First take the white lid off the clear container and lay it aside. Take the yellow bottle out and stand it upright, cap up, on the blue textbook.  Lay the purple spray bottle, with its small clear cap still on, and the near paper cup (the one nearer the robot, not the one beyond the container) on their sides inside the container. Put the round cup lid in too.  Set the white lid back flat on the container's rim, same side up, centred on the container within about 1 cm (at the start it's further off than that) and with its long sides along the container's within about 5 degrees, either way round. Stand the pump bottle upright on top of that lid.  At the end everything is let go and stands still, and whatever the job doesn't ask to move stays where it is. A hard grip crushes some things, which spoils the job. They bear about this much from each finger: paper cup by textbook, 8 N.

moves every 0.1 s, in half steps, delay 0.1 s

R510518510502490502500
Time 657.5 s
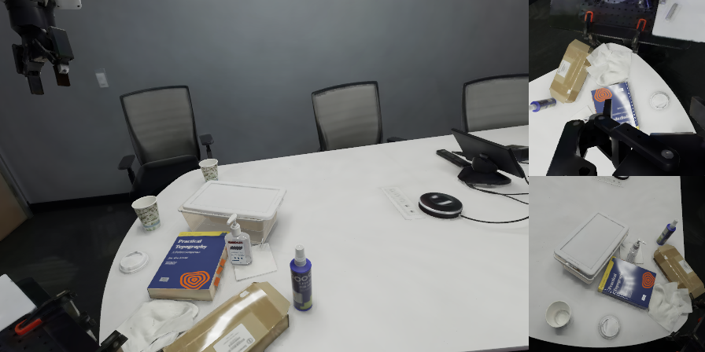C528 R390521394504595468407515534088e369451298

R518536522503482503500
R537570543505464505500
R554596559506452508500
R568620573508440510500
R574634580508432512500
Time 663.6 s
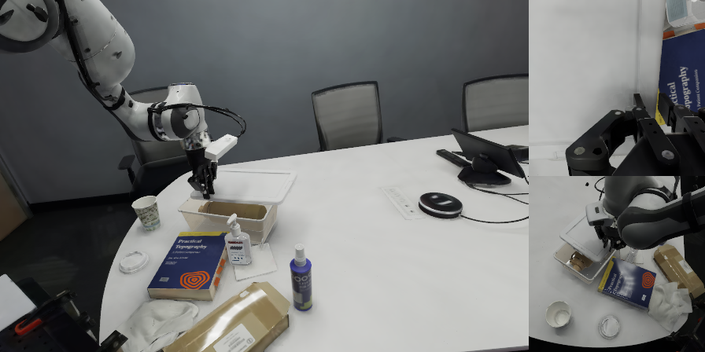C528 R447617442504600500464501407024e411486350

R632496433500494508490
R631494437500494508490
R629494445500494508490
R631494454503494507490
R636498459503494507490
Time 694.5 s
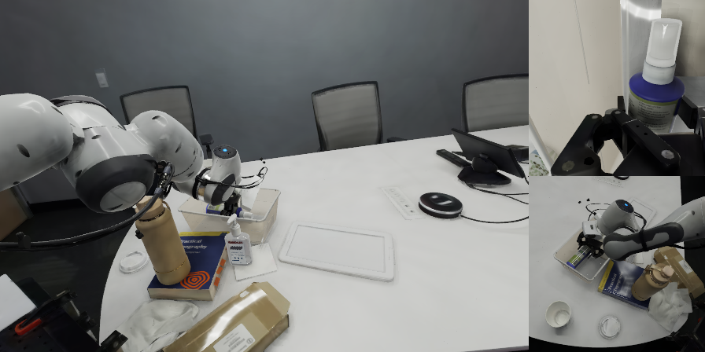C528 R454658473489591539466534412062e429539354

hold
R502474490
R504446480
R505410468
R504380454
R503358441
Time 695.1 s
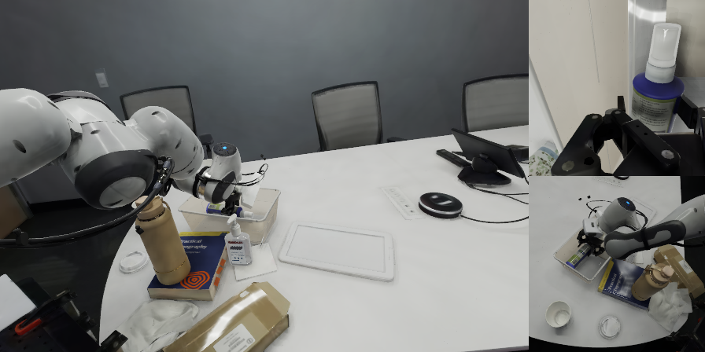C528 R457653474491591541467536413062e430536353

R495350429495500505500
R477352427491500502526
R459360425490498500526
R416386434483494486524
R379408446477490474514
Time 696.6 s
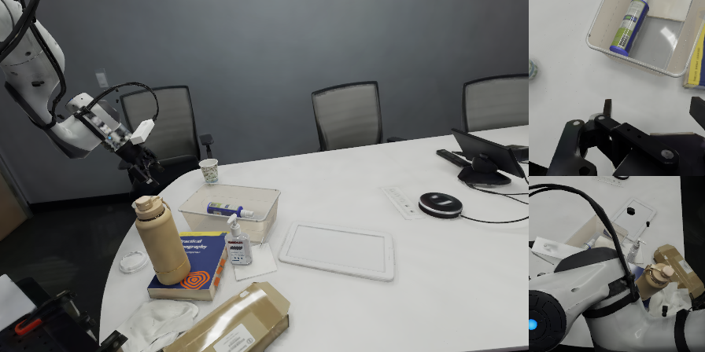C528 R396610467550586514510510401087e379486363

R375544492494482437500
R386590497503480441500
R402626501508480446500
R409642502512480447500
R436638510515484452500
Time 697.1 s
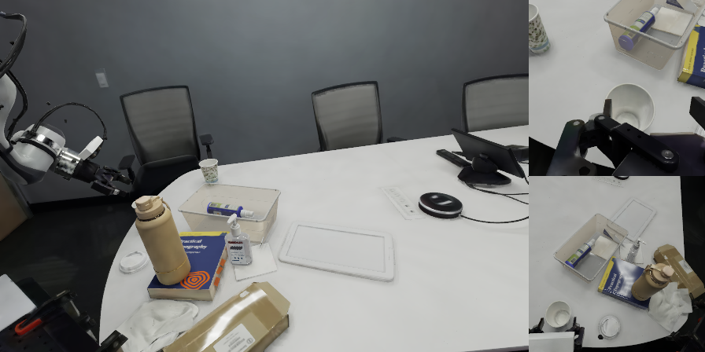C528 R368619464574563521527500404087e355497367

R457630517516486454500
R498616526517492459500
R529606533518498463500
R546590533517502469500
R551580530516504473500
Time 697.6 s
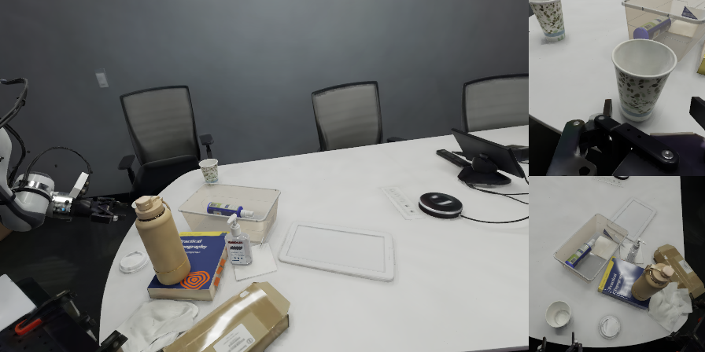C528 R362641465585541533537498407087e341524371

R538552523512504482500
R521530515511504488500
R510510508508504494500
R505498503507504495500
R506496499505504497500
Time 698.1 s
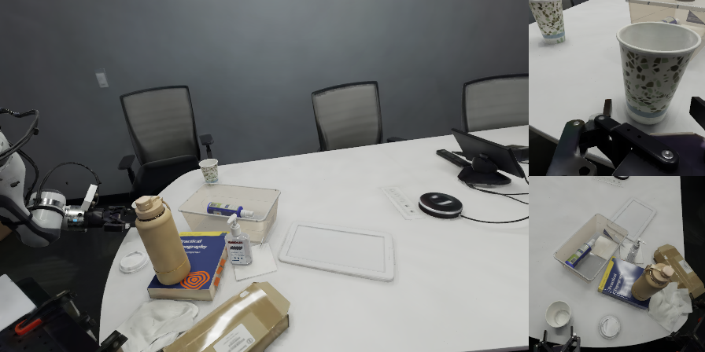C528 R366650469588533535537499407087e340540371

R512498494503504497500
R510504492
R508508492
R506508493
R503506497
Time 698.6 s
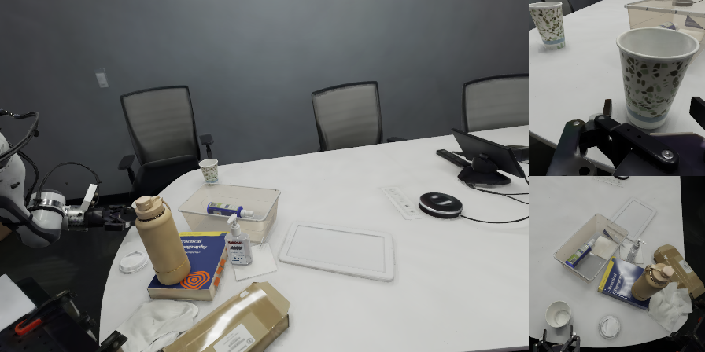C528 R367649469589530534536499407087e340541371

hold
hold
hold
hold
hold
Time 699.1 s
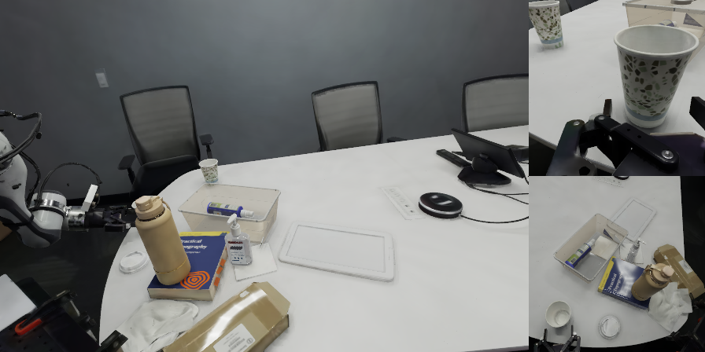C528 R367650469589531534535500406087e341541371

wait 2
R509502496
R521504497
R536506502
R550508507
R555510510
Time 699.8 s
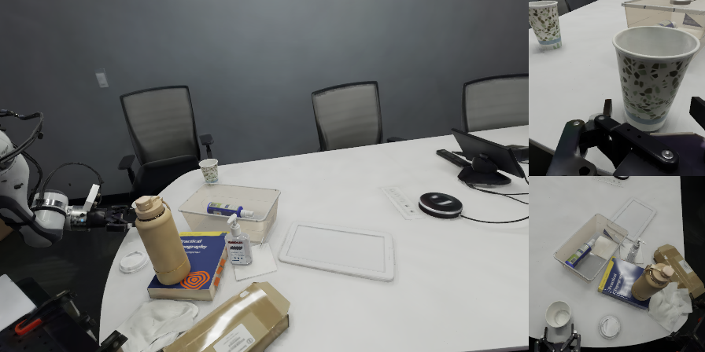C528 R370650469589530533535500406087e342541371

R556512515
R539512511
R521510507
R505508503
R497506503
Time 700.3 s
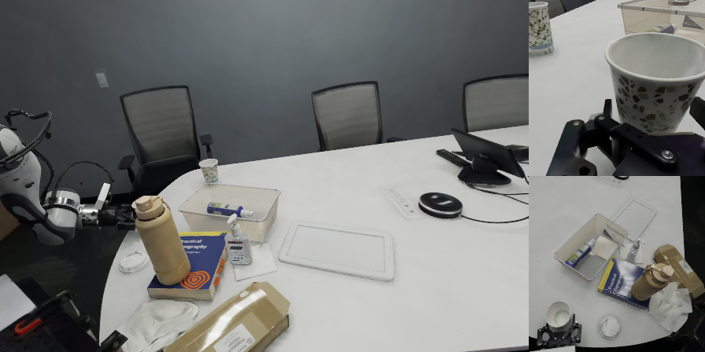C528 R378650471590531532533500406087e345542373

R498504502500496500489
R500500500500498498489
R500498498500500498491
R500500498
R500484498
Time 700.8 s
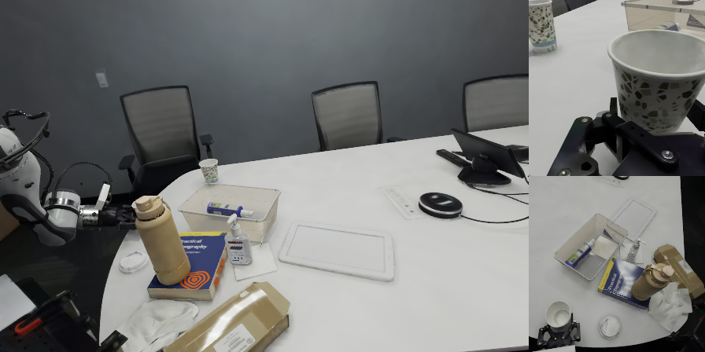C528 R377651471589530534535500406076e345541372

R500466498
R503448497
R503432495499504504500
R507404489498506510500
R511384486495508513500
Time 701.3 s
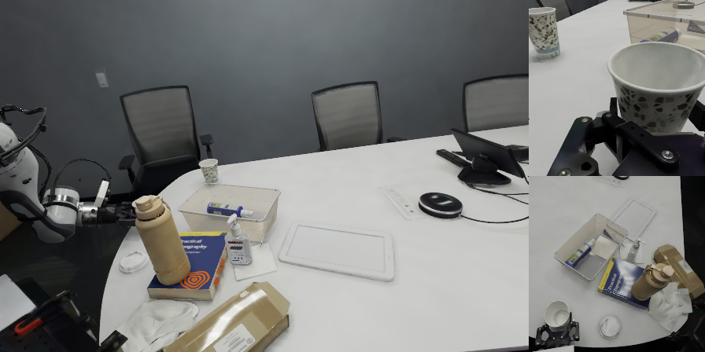C528 R377646472589530534536500407076e345537373

R515368481494510517500
R518360473491512521500
R523358468489512522500
R526362465487512524500
R542376460486514528500
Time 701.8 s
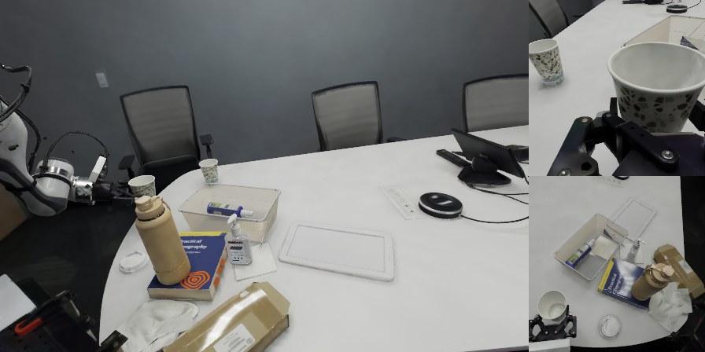C528 R380624473589535530531503405076e347516372

R555388457487516532500
R588420456488520536500
R613446453489524539500
R633476454493528541500
R641496456493528541500
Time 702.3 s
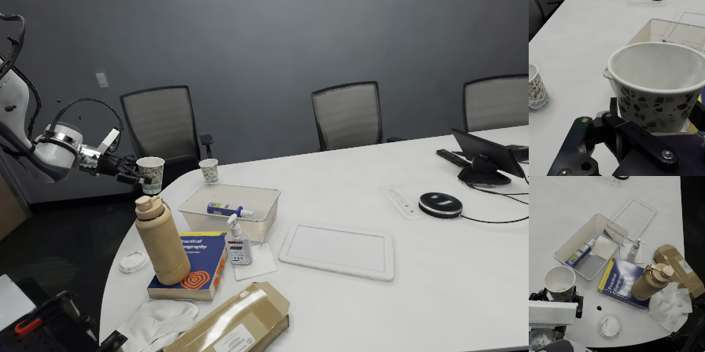C528 R395608470584551518518505402076e359497368

R638508459495528540500
R633510464495528540500
R628510467498528538500
R627506473498526538500
R628504479500526539500
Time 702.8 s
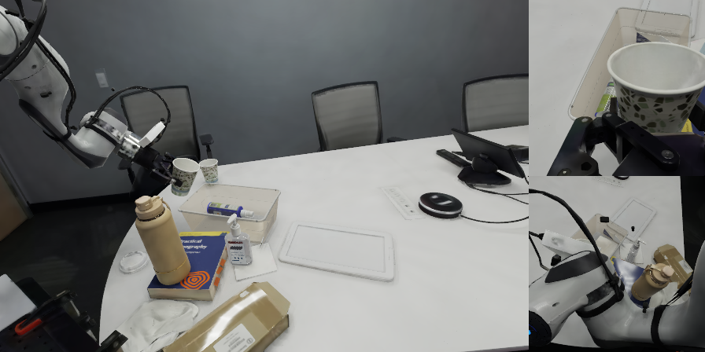C528 R425611462573568501496506400076e377492367

R629502484500526539500
R631504490501526539500
R632506495501526539500
R627512500502524537500
R620518506502522537500
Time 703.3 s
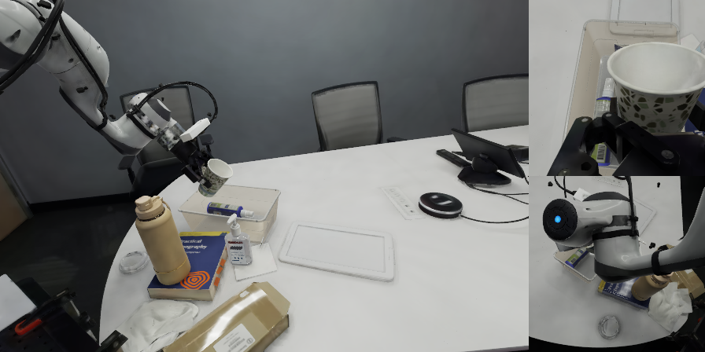C528 R452611455556582489475504403076e394493364

R596520511501518531500
R575518513500514527500
R539514517498508518500
R512508519497502514500
R496502520496498509500
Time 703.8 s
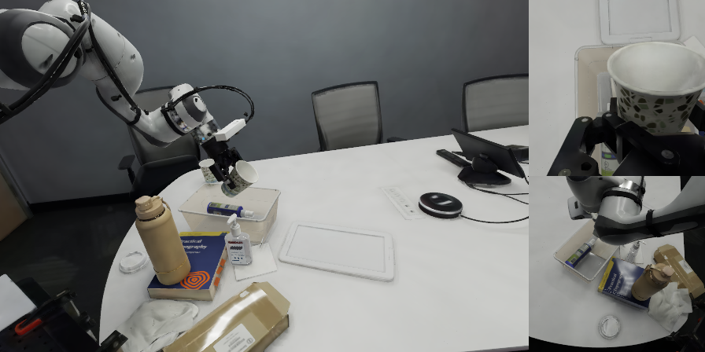C528 R470614454543589486463503407076e406500363

R490500518496498507500
R493496513496498507500
R496496509497498505500
R500496510
R503498507
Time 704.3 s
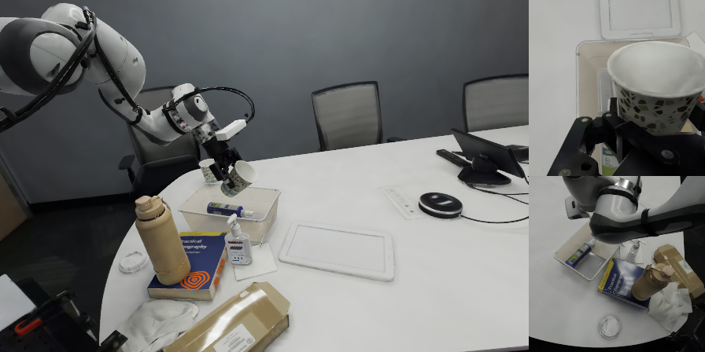C528 R469614455541590485464501407076e406502364

R503500503
hold
hold
hold
hold
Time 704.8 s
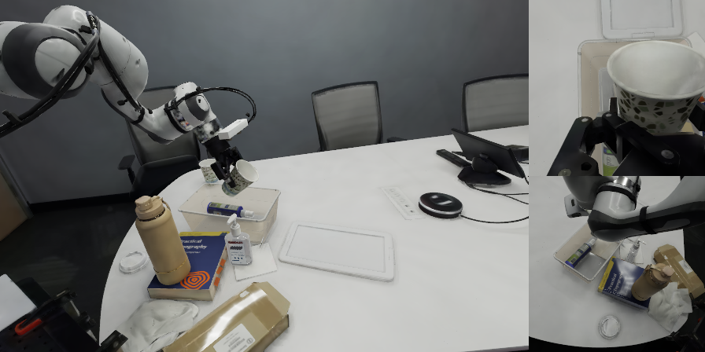C528 R470614456540590485464500407076e407504364

R496498499
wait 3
R502516498505500507500
R507534497509500516500
R511566496514500528500
R519590496520498537500
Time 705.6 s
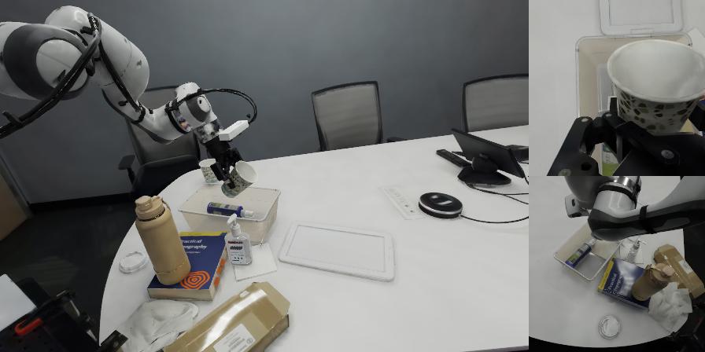C528 R469616456536592485464499407076e409505363

R526610495525498543500
R527616500527498545500
R526614504529498545500
R524608512527498543500
R518592518523498534500
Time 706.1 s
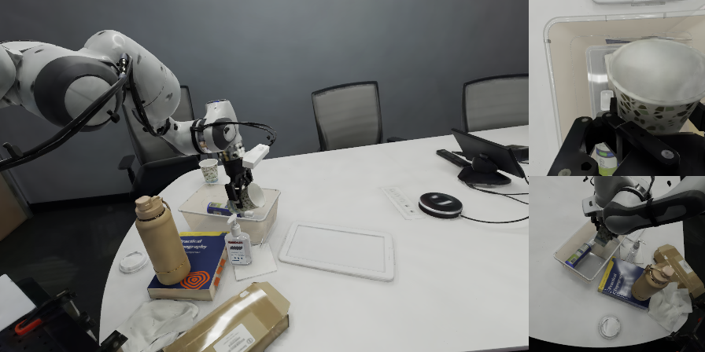C528 R472635452510599497464501407076e421514358

R515580524519498525500
R510568529515498514500
R504560528511500507500
R502554527508500502500
R505552524506500501500
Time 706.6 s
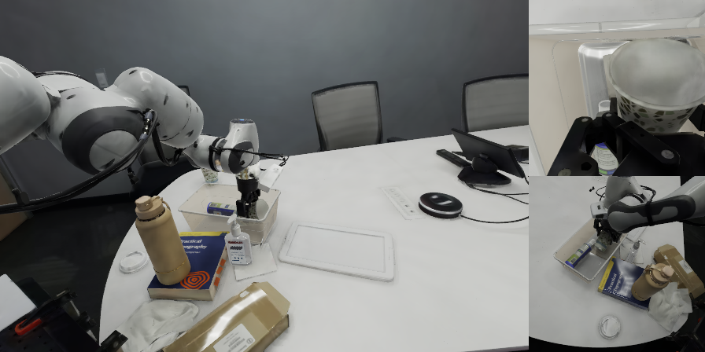C528 R474648452496600504463502407076e428527356

R505538522506498499500
R506524520
R504514517
R502506517
R501502515503498497511
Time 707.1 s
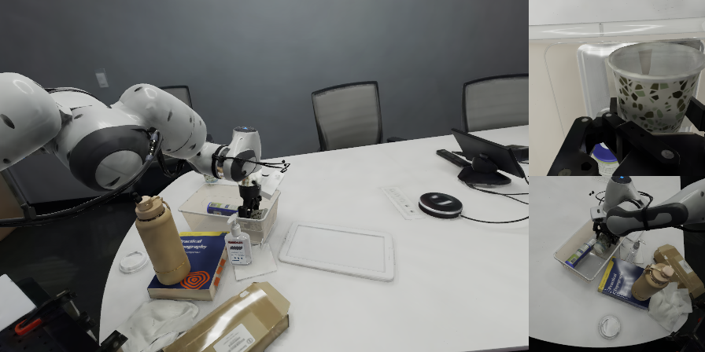C528 R475653453495600506463503407076e427534356

R499502514502498498511
R500504510502500498509
R501506506
R503506503
R504504499
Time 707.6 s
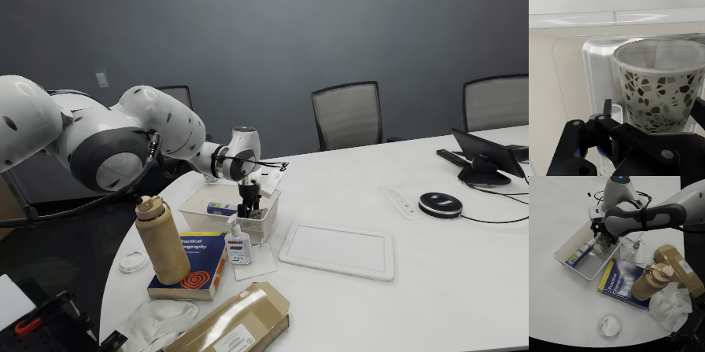C528 R475653455495600507464505407087e427535357

R504500499
R502498498
R502498498
hold
hold
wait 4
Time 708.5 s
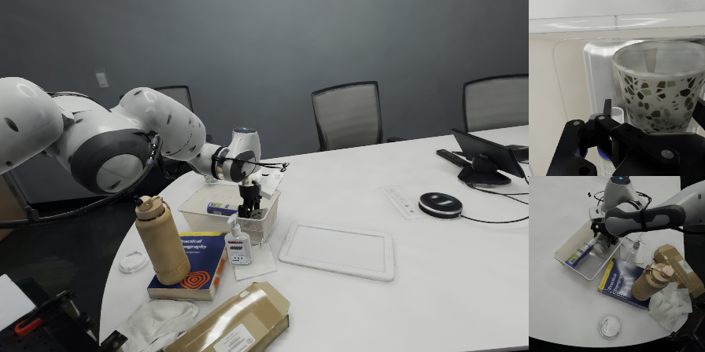C528 R475654455495600507464505407087e426535357

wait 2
R501468496
R503440495
R502402490
R498374483
R492360474
R484356464493502505500
